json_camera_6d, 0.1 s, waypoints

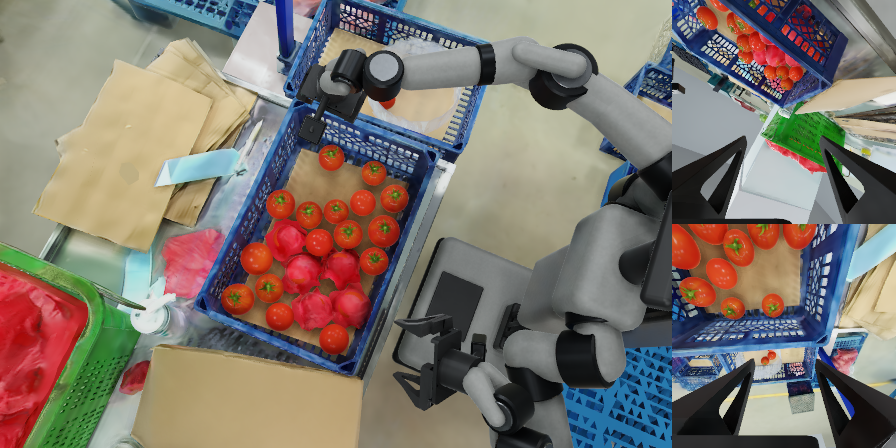R -12 -233 1074, -6 17 98, -91 -42 2, 74. L 106 204 873, -71 -14 69, -1 98 19, 89. Camera 1448, 0 -25 -97
{"right": {"position": [-0.012, -0.233, 1.074], "rotation": [-0.411, 0.894, -0.178, -0.910, -0.415, 0.016], "gripper": 0.074}, "left": {"position": [0.106, 0.204, 0.873], "rotation": [0.700, -0.131, 0.703, -0.007, 0.982, 0.189], "gripper": 0.089}}

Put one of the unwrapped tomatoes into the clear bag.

{"right": {"position": [-0.012, -0.175, 1.169], "rotation": [-0.405, 0.895, -0.184, -0.912, -0.409, 0.020], "gripper": 0.073}, "left": {"position": [0.106, 0.204, 0.873], "rotation": [0.700, -0.131, 0.703, -0.007, 0.982, 0.189], "gripper": 0.089}}
